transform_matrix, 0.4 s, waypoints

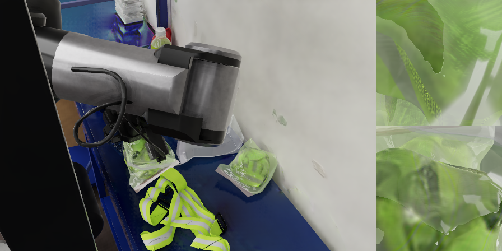R 216 -27 97, -4 34 -94, -99 -11 0, 90. L 220 -8 34, 15 -87 -47, -99 -17 0, 62. Camera 37 -740 789, 31 68 -66, 91 -41 0
right matrix: 0.102 -0.994 -0.041 0.216 -0.934 -0.110 0.340 -0.027 -0.343 0.003 -0.939 0.097; gripper: 0.090
left matrix: 0.077 -0.985 0.153 0.220 -0.461 -0.171 -0.871 -0.008 0.884 -0.003 -0.468 0.034; gripper: 0.062

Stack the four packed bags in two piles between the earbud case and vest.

right matrix: 0.101 -0.994 -0.031 0.217 -0.937 -0.106 0.334 -0.028 -0.336 -0.004 -0.942 0.108; gripper: 0.101
left matrix: 0.080 -0.985 0.154 0.220 -0.463 -0.174 -0.869 -0.009 0.883 -0.002 -0.470 0.035; gripper: 0.101
